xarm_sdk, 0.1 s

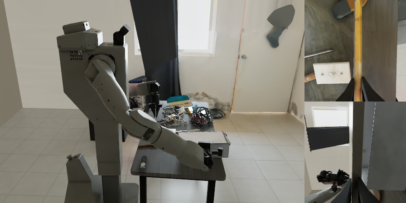R 594 -267 160, 14 99 -5, 1 -5 -100, 9. L 323 146 162, 3 -21 -98, -98 19 -7, 10. Base. Camera 294 -1654 931, 0 94 -34, 100 0 0
right.set_servo_cartesian([594.2, -266.8, 160.1, -93.0, -1.0, -8.0])
right.set_gripper_position(84)
left.set_servo_cartesian([322.9, 145.6, 161.7, -176.0, -11.6, -101.8])
left.set_gripper_position(95)
base.move(0.0, 0.0, 0.0)

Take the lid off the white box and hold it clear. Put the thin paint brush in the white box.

right.set_servo_cartesian([584.8, -291.3, 161.8, -93.0, -1.1, -8.0])
right.set_gripper_position(0)
left.set_servo_cartesian([328.8, 120.4, 160.6, -176.7, -13.9, -106.9])
left.set_gripper_position(0)
